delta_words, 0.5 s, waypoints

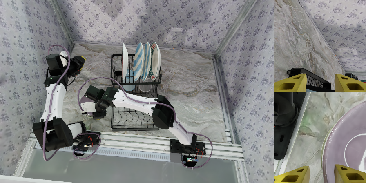R -225 834 325, -49 87 -7, -22 -5 97, 25. L -293 690 576, 38 40 83, 50 -85 18, 27. Camera 947, 1 87 49, 100 -1 0

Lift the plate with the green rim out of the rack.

R right 63 up 114 away 29 tipaway 14 cw 29 tipleft 10 open 6 L right 0 tipaway 0 open 1
